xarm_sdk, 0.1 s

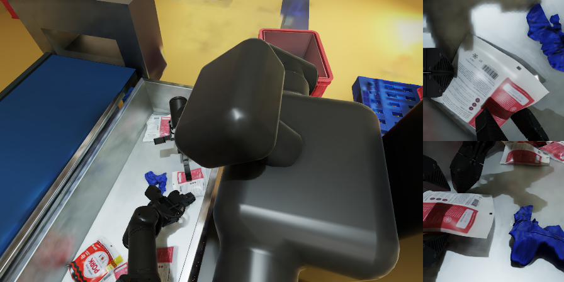R 268 -230 38, -34 68 -65, 29 -58 -76, 61. L 226 -139 24, -26 -50 -82, -38 -73 57, 0. Camera 50 188 995, 14 -55 -82, -97 -25 0
right.set_servo_cartesian([268.1, -229.5, 37.9, -130.3, -0.2, 26.8])
right.set_gripper_position(482)
left.set_servo_cartesian([225.6, -139.0, 24.2, 145.6, 0.2, -27.2])
left.set_gripper_position(0)

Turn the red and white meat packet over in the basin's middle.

right.set_servo_cartesian([266.3, -227.1, 37.8, -129.8, -0.1, 26.7])
right.set_gripper_position(476)
left.set_servo_cartesian([225.7, -139.1, 24.2, 145.6, 0.2, -27.2])
